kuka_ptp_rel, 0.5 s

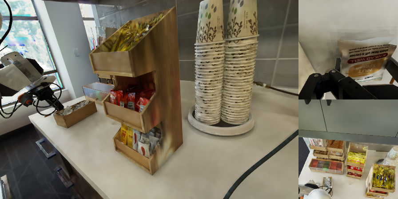R joints -4 13 47 -138 -54 151 87, 393 366 16, 32 0 -95, -4 100 -1, 76. Camera 197 -513 324, 66 65 -37, 66 -74 -13

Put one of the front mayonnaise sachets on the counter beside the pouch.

PTP_REL {A1 1.34, A2 -0.42, A3 -1.28, A4 -0.09, A5 0.23, A6 0.20, A7 0.03}
GRIP(88.6)
